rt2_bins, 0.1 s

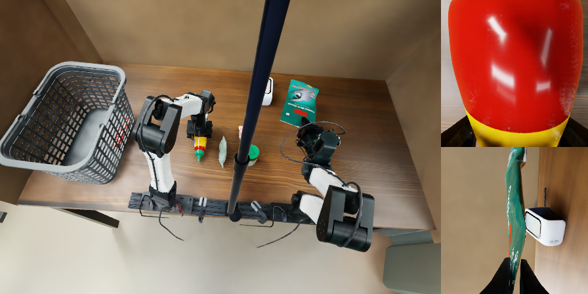R 331 -260 175, 98 10 -18, -18 4 -98, 9. L 297 155 34, 1 0 -100, 4 -100 0, 58. Camera -188 46 881, 47 2 -88, 8 -100 2

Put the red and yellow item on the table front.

0 128 128 128 128 128 128 255 128 128 128 128 128 128 213
